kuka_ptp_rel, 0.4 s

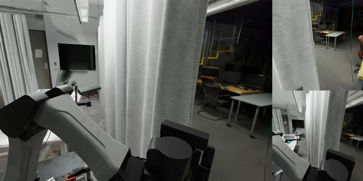R joints -47 112 75 36 -72 0, 443 -236 254, 90 43 0, 43 -90 -3, 71. Camera 134 -440 534, 51 83 -25, 86 -52 3

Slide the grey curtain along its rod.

PTP_REL {A1 -1.13, A2 -0.47, A3 -0.38, A4 -0.61, A5 -1.18, A6 -0.37}
GRIP(71.5)
